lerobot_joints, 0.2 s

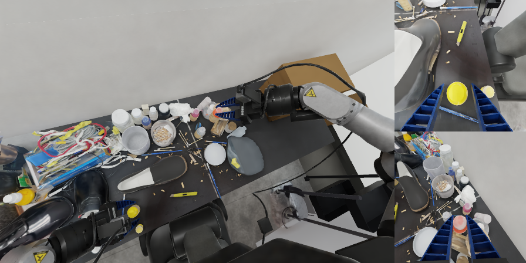R joints -44 -80 47 -98 59 -43 32, 433 -188 187, 30 67 -68, 91 -42 -1, 24. L joints 14 55 -7 -112 -88 -67 -2, 196 191 45, 0 -71 -71, -100 0 0, 53. Camera 269 73 735, 19 -27 -94, -32 -93 20
{"right_j1.pos": -43.7, "right_j2.pos": -80.1, "right_j3.pos": 47.2, "right_j4.pos": -97.8, "right_j5.pos": 59.1, "right_j6.pos": -43.0, "right_j7.pos": 31.7, "right_grip.pos": 23, "left_j1.pos": 13.6, "left_j2.pos": 54.7, "left_j3.pos": -7.3, "left_j4.pos": -112.3, "left_j5.pos": -87.7, "left_j6.pos": -67.5, "left_j7.pos": -2.5, "left_grip.pos": 52}

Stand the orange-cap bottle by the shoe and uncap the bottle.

{"right_j1.pos": -43.4, "right_j2.pos": -80.5, "right_j3.pos": 47.2, "right_j4.pos": -99.5, "right_j5.pos": 59.1, "right_j6.pos": -43.1, "right_j7.pos": 31.4, "right_grip.pos": 8, "left_j1.pos": 13.6, "left_j2.pos": 54.7, "left_j3.pos": -7.3, "left_j4.pos": -112.3, "left_j5.pos": -87.7, "left_j6.pos": -67.5, "left_j7.pos": -2.5, "left_grip.pos": 52}
